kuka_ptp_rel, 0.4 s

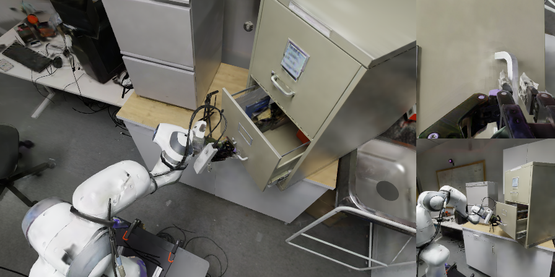R joints 7 -6 -16 -130 -84 133 7, 575 -237 223, 39 -78 -49, -44 31 -84, 12. Camera 88 -346 1102, 49 23 -84, 42 -91 -1

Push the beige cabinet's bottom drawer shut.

PTP_REL {A1 -2.31, A2 8.16, A3 -1.14, A4 9.28, A5 1.31, A6 3.95, A7 -1.66}
GRIP(0.0)
